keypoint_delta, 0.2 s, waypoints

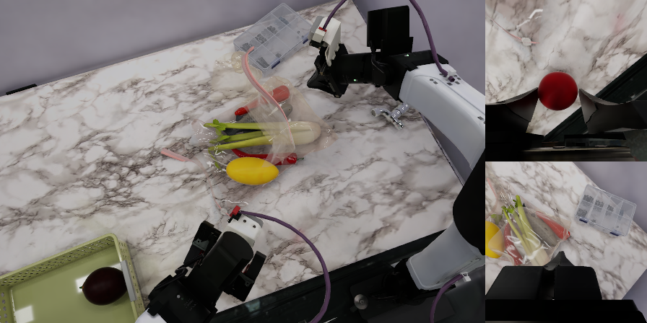R 151 608 402, -72 58 37, 43 -4 90, 0. L -43 697 16, 24 87 43, 87 0 -48, 88. Camera 743, -1 95 33, 100 1 0

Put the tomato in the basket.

R496504495498502490498504491 L498506504502501495494502500
